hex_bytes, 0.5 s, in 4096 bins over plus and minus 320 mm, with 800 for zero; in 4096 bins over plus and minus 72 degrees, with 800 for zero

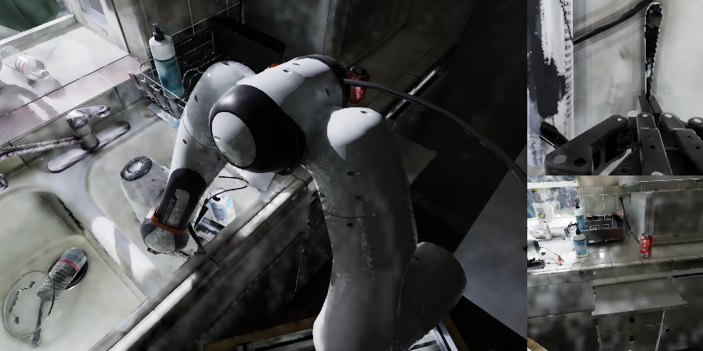R -267 888 468, 0 100 -1, -47 -1 -88, 4. Camera 709, -1 77 63, 100 1 0

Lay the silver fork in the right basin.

8007FE7FE8008008007F4
